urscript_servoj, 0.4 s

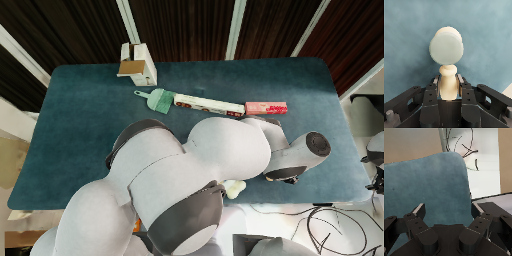R joints -28 -11 -20 -152 -6 142 9, 280 -557 157, 0 0 -100, -99 12 0, 81. L joints -41 38 -21 -108 21 142 -69, 306 -301 30, 0 0 -100, -77 -63 0, 28. Camera 112 6 875, 41 3 -91, 3 -100 -2
servoj([-0.4909, -0.1841, -0.3540, -2.6562, -0.1024, 2.4803, 0.1508]) # right
rq_move(12) # right
servoj([-0.7153, 0.6702, -0.3652, -1.8774, 0.3679, 2.4797, -1.1996]) # left
rq_move(171) # left

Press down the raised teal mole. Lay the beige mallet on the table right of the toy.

servoj([-0.4906, -0.1841, -0.3540, -2.6562, -0.1009, 2.4801, 0.1500]) # right
servoj([-0.7145, 0.6709, -0.3660, -1.8748, 0.3687, 2.4780, -1.1999]) # left
rq_move(93) # left
